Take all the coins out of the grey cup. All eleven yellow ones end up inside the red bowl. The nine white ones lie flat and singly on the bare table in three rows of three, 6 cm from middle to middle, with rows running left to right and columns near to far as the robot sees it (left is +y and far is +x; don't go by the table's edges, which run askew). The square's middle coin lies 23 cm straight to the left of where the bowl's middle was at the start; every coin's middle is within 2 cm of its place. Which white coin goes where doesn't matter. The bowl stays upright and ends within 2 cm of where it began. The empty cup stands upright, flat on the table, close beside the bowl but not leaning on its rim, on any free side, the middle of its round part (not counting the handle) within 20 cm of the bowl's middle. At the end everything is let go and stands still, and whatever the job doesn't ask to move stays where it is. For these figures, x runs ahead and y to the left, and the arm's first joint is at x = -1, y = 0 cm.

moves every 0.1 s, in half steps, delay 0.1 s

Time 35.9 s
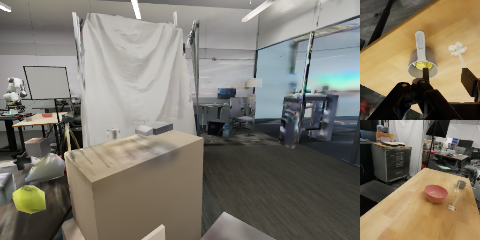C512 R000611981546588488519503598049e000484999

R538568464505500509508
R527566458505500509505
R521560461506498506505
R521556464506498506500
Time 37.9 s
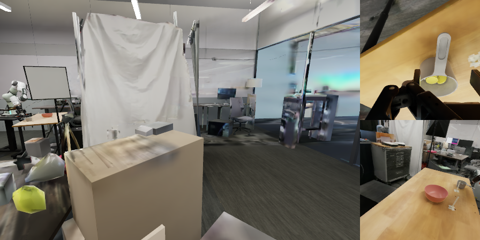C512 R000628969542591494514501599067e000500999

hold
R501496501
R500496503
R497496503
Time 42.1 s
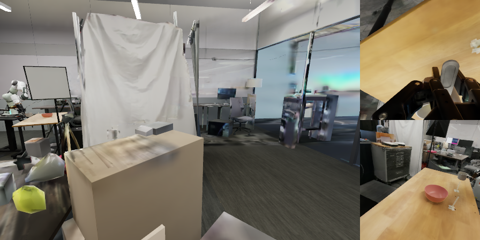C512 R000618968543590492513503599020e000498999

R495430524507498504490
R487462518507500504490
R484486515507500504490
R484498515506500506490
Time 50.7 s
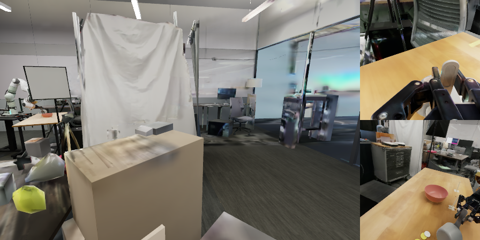C512 R000612999516529594599499484020e000487999

R499510366491492503490
R535510441489498503490
R561514436490494504490
R575518396490488507490
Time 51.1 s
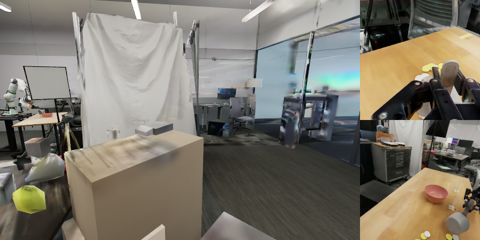C512 R000610999517530594598497483020e000488999

R595524473498490510490
R607528569508494509490e566562523
R569534570512494510490e559558513
R533536529515492510490
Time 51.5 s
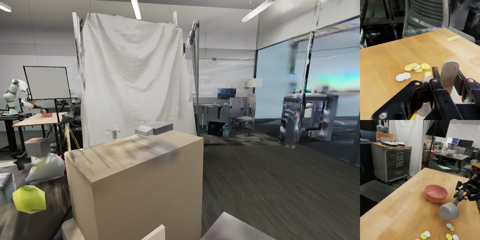C512 R000609999516529594599495485020e000492999

R519536584510496510490
R523526660508502509490
R507520632507502507490
R484522568503498509490e501502518
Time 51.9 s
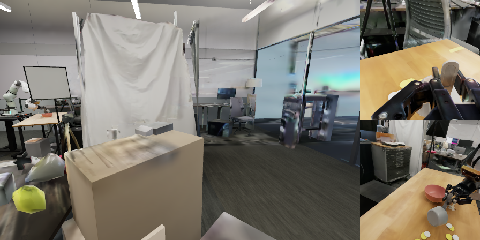C512 R000611999514522597599496487020e000496999

R486522590508500509490e508512520
R502520642520506506490
R482520586524506505490
R449528504524502502490
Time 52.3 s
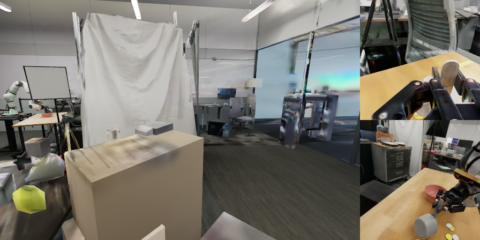C512 R000610999512514598599498488020e000498999

R436534511528502501490
R439528558534504498490
R425528497535504499490
R407530414533500499490e553570436
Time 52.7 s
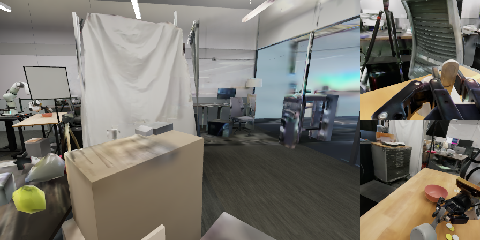C512 R000611999513498599599499487020e000502999

R421530437528502501490e547562445
R439524494525504501490
R440518455517500500490
R428516395508494500490
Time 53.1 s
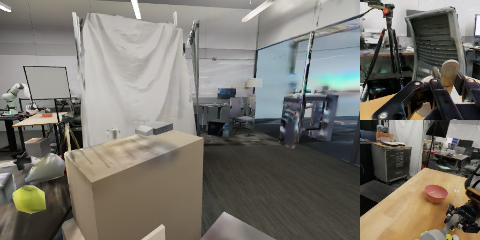C512 R000613999516483597599500484020e000509999

R447514432503494500490
R475512494
R478510466e504510472
R468512411500492503490e504518449
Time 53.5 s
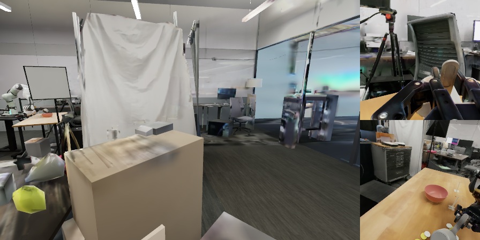C512 R000613999516480597599499484020e000512999

R471514403498492504490
R481514416
R484514454
R480516491501492504490
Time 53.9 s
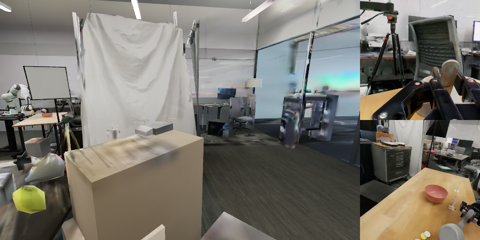C512 R000613999516481597599498483020e000512999

R479518509500490506490
R479518509498490504490
R484518507498492504490
R489512500
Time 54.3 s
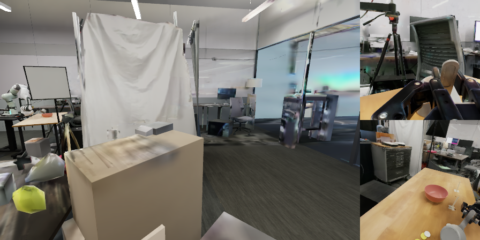C512 R000614999514481597599499485020e000513999

R494506494
R500502492
R502498493
R503496497
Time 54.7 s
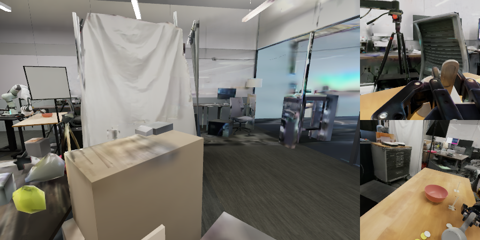C512 R000615999512481597599500487020e000514999

hold
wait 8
R500486503482494501490
R501476501463488502490
R507458496435478501490
